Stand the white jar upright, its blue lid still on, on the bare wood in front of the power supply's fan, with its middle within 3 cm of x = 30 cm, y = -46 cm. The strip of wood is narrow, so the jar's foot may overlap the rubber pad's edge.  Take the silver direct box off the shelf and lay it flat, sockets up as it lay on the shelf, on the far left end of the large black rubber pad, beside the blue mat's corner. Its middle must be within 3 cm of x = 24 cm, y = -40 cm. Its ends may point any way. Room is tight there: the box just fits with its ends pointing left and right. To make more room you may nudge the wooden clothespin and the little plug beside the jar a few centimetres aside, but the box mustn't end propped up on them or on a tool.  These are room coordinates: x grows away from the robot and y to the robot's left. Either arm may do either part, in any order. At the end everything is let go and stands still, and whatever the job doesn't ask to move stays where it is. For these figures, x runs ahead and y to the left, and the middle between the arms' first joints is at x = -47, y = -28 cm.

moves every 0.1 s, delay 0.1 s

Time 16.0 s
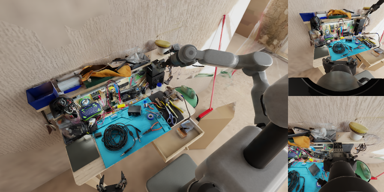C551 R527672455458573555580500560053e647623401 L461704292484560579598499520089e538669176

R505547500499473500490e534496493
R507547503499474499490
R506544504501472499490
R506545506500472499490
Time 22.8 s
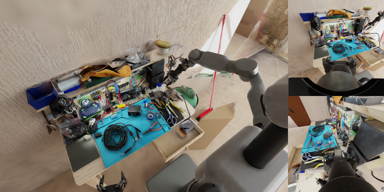C551 R542718458435573479470501595061e646636405 L461704292484560579598499520089e538669176

hold
hold
hold
hold
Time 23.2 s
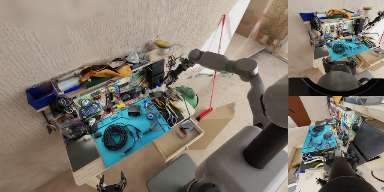C551 R542718458435573479470501595061e646636405 L461704292484560579598499520089e538669176

done
